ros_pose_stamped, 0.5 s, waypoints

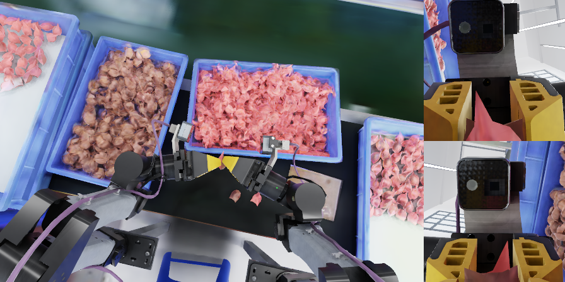R 259 -14 185, 29 96 4, 15 -1 -99, 24. L 250 13 184, 30 -95 5, -14 1 99, 24. Camera 150 1 772, 24 5 -97, 21 -98 0
right_pose: {position: {x: 0.2590, y: -0.0135, z: 0.1854}, orientation: {x: -0.692, y: 0.052, z: -0.159, w: 0.703}}
right_gripper: {position: 0.0244}
left_pose: {position: {x: 0.2502, y: 0.0130, z: 0.1838}, orientation: {x: 0.688, y: 0.058, z: 0.156, w: 0.707}}
left_gripper: {position: 0.0238}

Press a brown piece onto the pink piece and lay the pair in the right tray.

right_pose: {position: {x: 0.2591, y: -0.0051, z: 0.1849}, orientation: {x: -0.692, y: 0.052, z: -0.156, w: 0.703}}
right_gripper: {position: 0.0207}
left_pose: {position: {x: 0.2525, y: 0.0028, z: 0.1824}, orientation: {x: 0.689, y: 0.055, z: 0.159, w: 0.705}}
left_gripper: {position: 0.0212}
